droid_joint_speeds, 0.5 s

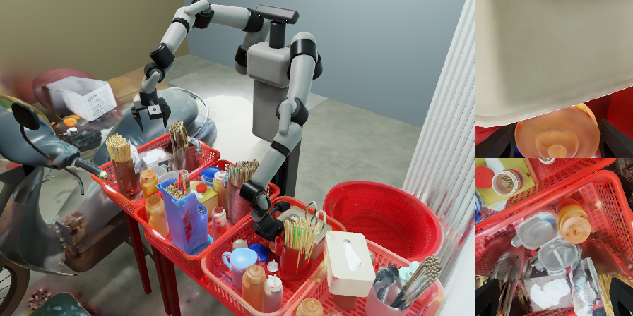R joints -106 22 -99 -66 57 47 -58, 499 -129 378, 3 6 -100, 90 -43 0, 75. L joints -55 20 -85 -34 -79 -64 -26, 369 334 43, -27 36 -89, 12 93 34, 56. Camera 1093 812 983, -61 -56 -56, -68 74 0

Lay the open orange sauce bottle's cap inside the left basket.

[0.00, 0.00, 0.00, 0.00, 0.00, 0.00, 0.00, 0.17, 0.05, -0.05, 0.04, 0.08, -0.11, 0.00, 0.07, 0.21]
